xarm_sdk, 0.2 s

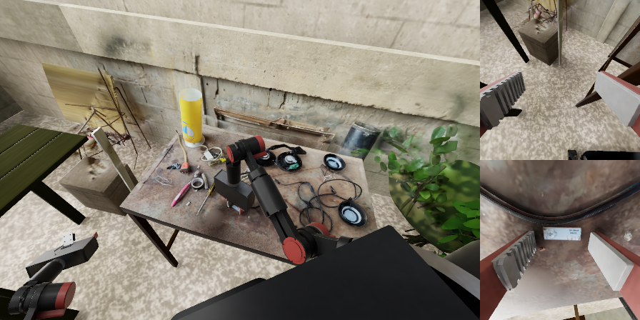R 456 -146 12, -2 -2 -100, -84 -54 2, 51. L 556 408 -46, 75 3 -66, 2 -100 -1, 70. Base. Head -20 48. Camera 107 -20 684, 63 -25 -74, -35 -93 2
right.set_servo_cartesian([456.5, -145.8, 12.4, 178.6, -0.3, -57.1])
right.set_gripper_position(625)
left.set_servo_cartesian([555.7, 408.4, -45.6, -178.7, -48.7, 0.4])
left.set_gripper_position(850)
base.move(0.0, 0.0, 0.0)
head.move(-20.0, 48.0)

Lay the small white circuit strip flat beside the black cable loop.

right.set_servo_cartesian([456.4, -145.9, 12.6, 178.6, -0.3, -57.1])
right.set_gripper_position(614)
left.set_servo_cartesian([555.7, 408.5, -45.8, -178.7, -48.7, 0.4])
head.move(-19.9, 47.9)
